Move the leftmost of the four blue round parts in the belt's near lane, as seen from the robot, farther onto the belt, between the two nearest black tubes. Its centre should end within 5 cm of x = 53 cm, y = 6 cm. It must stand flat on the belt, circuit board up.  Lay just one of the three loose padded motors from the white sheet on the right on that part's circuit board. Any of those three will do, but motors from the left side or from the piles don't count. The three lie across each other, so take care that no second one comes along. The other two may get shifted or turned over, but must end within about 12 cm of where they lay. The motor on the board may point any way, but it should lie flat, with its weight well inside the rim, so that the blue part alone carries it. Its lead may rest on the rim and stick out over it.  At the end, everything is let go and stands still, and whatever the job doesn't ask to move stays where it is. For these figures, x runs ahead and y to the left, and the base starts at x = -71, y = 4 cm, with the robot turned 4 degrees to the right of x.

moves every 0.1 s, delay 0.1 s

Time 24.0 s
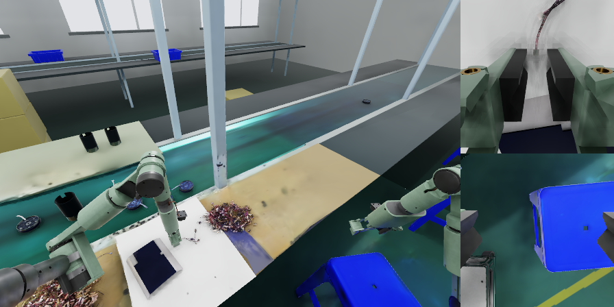C534 R616651354500596528600499504077e637633293 L455659347500600500554500416014e399619319 E500536

L499502500
L500502500
hold
L500501501
L500502500
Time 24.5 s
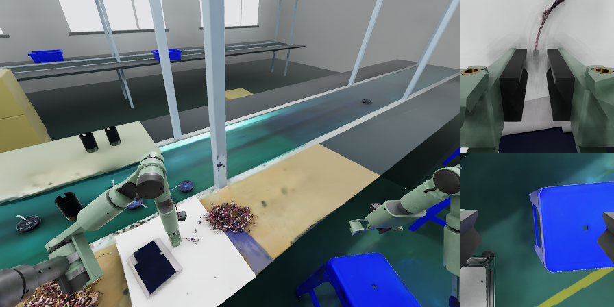C534 R616651354500596528600499504077e637633293 L455659347500600500553500415014e399619318 E500536

hold
L500500500
hold
L500500500
L500499500
L500498500
hold
L500499499500500500495
L500500499500500500495
L500500500500500500495
L499500501500500500495
L500500500500500500495
L500500500
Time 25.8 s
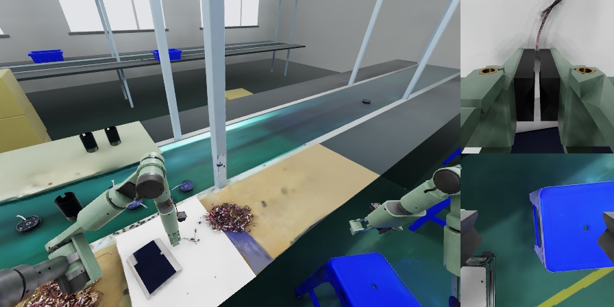C534 R616651354500596528600499504077e637633293 L455659347500600500553500415003e399619318 E500536

hold
hold
L500500500500500500507
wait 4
L499491501
L498482501
L486478509
L475477517501500499500
L461482525502500498500
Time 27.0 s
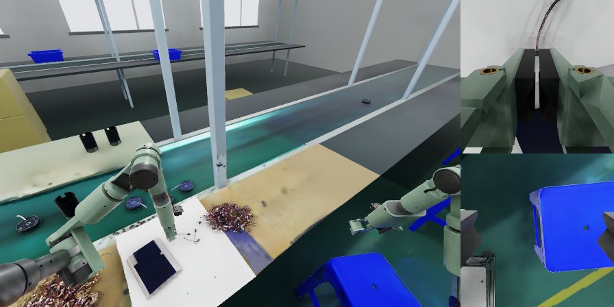C534 R616651354500596528600499504077e637633293 L452654348500600499553499415002e399617321 E500536

L454488529
L448494532501499498500
L446498533
L444500534501499498500
L445500533502499498500
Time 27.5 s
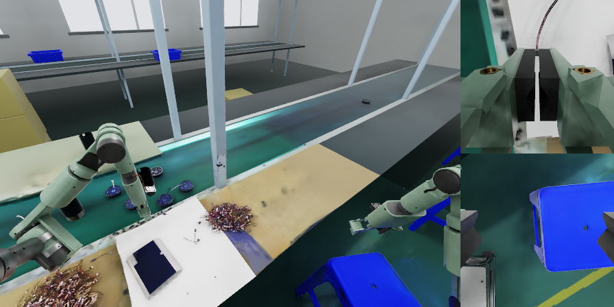C534 R616651354500596528600499504077e637633293 L425648365504600503552500415002e377610323 E500536

L445500533502499498500
L445500533
L444500534501498498500
L445500533
L448499531501499498500
